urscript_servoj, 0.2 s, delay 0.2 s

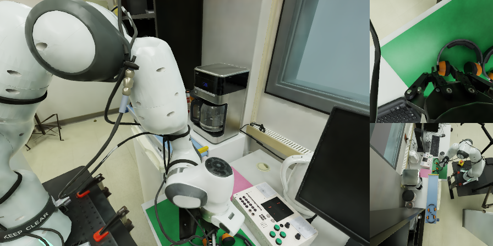R joints -32 39 -4 -130 13 169 -6, 393 -306 38, 0 0 -100, 64 77 0, 41. Camera 106 -503 697, 59 64 -50, 73 -68 -1
servoj([-0.5662, 0.6824, -0.0620, -2.2718, 0.2211, 2.9430, -0.1022])
rq_move(136)

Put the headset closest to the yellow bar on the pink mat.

servoj([-0.5412, 0.5775, -0.0895, -2.3174, 0.2075, 2.8824, -0.0863])
rq_move(109)
